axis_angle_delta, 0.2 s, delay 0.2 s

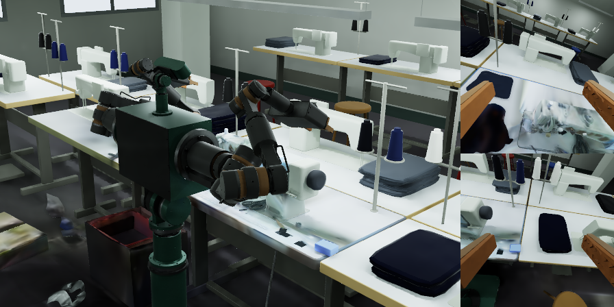R 230 -487 498, 84 -4 -54, 5 -99 16, 72. L 414 411 451, 94 -2 -34, 9 -95 30, 72. Camera -1000 -1555 982, 61 72 -33, 77 -64 0

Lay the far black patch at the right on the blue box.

right position: 5.7 1.0 -2.7; rotation: 0.27 0.86 -0.43 11.9
left position: 0.0 0.0 0.0; rotation: -0.25 0.74 0.63 0.1
